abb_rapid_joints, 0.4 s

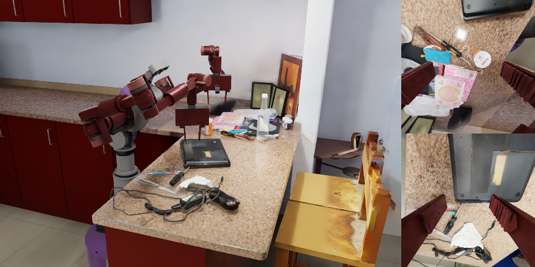R joints 50 74 6 -91 111 101 -37, 372 -117 142, 0 0 -100, 90 43 0, 62. L joints -56 50 -17 -105 -122 115 -7, 359 320 217, 0 0 -100, -94 -35 0, 92. Camera 983 -1678 778, -32 88 -34, 94 34 0
T_ROB_R: MoveAbsJ [49.8,74.3,6.0,-91.4,110.9,100.6,-37.0], vmax, fine, tool0;
T_ROB_R: g_MoveTo 62.3;
T_ROB_L: MoveAbsJ [-56.3,50.4,-16.8,-105.1,-122.4,115.4,-6.6], vmax, fine, tool0;
T_ROB_L: g_MoveTo 92.0;

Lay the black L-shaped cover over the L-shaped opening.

T_ROB_R: MoveAbsJ [52.5,67.3,7.6,-93.6,113.5,104.3,-40.3], vmax, fine, tool0;
